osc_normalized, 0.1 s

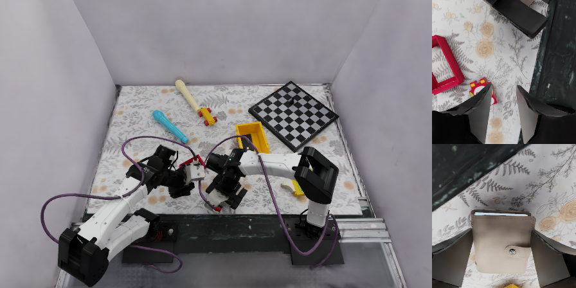R 132 10 40, -29 20 -94, 54 84 1, 75. L 135 157 108, 10 -65 -75, -99 -16 1, 35. Camera -195 54 953, 53 0 -85, -1 -100 -1

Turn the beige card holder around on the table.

[-0.006, 0.007, -0.009, 0.001, 0.000, 0.115, -0.40, 0.000, 0.000, 0.000, 0.000, 0.000, 0.000, 0.25]
